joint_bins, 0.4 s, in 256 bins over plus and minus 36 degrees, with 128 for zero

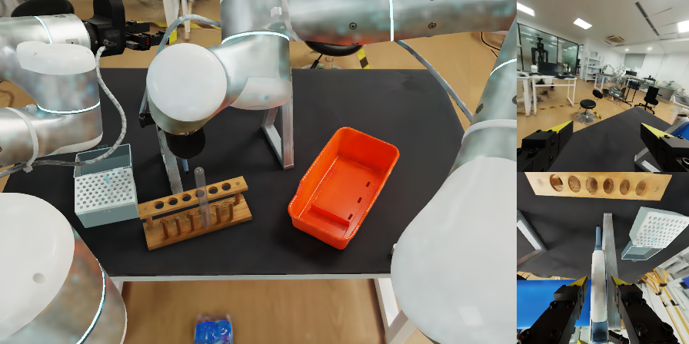R joints -126 35 22 114 -116 30 -10, 706 166 224, 61 20 -77, -31 95 0, 37. L joints 85 68 23 110 -1 89 0, 921 215 293, 66 -68 -32, -65 -73 20, 90. Camera 58 23 856, 63 -3 -78, -3 -100 2

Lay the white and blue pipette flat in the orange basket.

127 126 126 126 127 130 128 88 128 128 128 128 128 128 128 255
